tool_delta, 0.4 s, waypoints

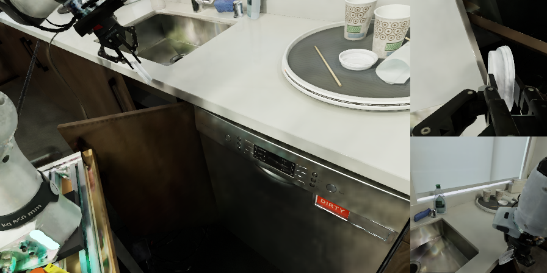R -282 361 769, 36 93 -5, -85 31 -42, 22. Camera 1207, -12 67 73, 98 17 0

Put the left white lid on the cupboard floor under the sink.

R463557524487492487478
